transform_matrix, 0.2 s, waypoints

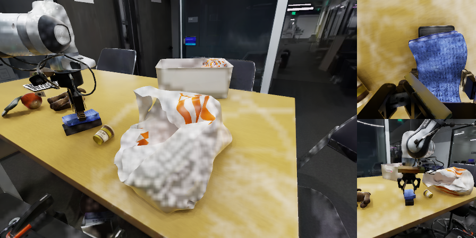R 454 275 53, -1 0 -100, 50 87 0, 57. Camera 70 -296 333, 81 37 -46, 41 -91 -1
matrix: -0.868 0.496 -0.005 0.454 0.496 0.868 0.002 0.275 0.005 -0.001 -1.000 0.053; gripper: 0.057

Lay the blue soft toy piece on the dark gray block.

matrix: -0.862 0.507 -0.002 0.452 0.507 0.862 0.001 0.275 0.003 0.000 -1.000 0.055; gripper: 0.018
